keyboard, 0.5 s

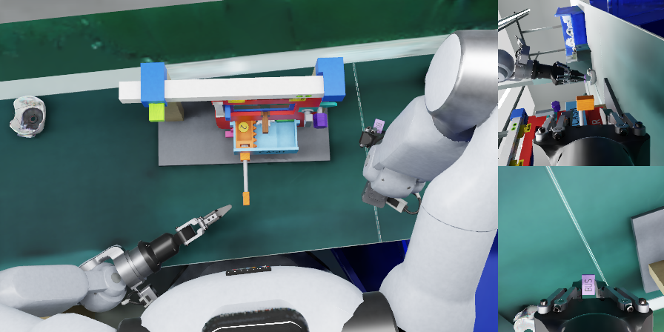R 272 1198 276, 9 90 42, -96 -3 28, 19. L -47 1184 111, 85 3 53, -7 99 7, 42. Camera 1273, 0 99 17, 100 0 0

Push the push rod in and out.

R> x19 L> d23 w10 l1
